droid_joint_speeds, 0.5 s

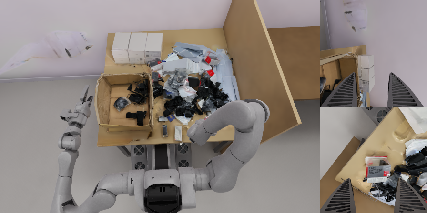R joints 72 -18 -155 -163 53 -52 19, 324 -304 173, 33 -38 -86, 75 66 -1, 111. L joints 128 44 -54 -144 -155 -8 42, 514 402 354, 95 -7 -29, 29 -5 96, 79. Camera -46 -7 1330, 42 0 -91, -5 -100 -2

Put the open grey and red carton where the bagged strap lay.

[0.04, 0.01, 0.00, 0.00, 0.01, 0.02, 0.02, 0.07, 0.00, 0.00, 0.00, 0.00, 0.00, 0.00, 0.00, 0.33]
